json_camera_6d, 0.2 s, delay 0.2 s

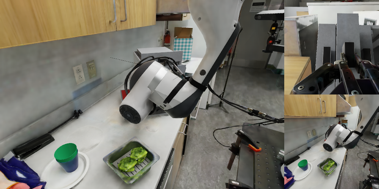R 102 -98 675, 40 -45 80, 4 88 48, 19. Camera 545, -3 -88 -47
{"arm": {"position": [0.102, -0.098, 0.675], "rotation": [0.916, 0.156, -0.371, 0.044, 0.878, 0.477], "gripper": 0.019}}

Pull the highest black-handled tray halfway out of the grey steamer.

{"arm": {"position": [0.123, -0.073, 0.627], "rotation": [0.916, 0.167, -0.366, 0.025, 0.884, 0.467], "gripper": 0.000}}
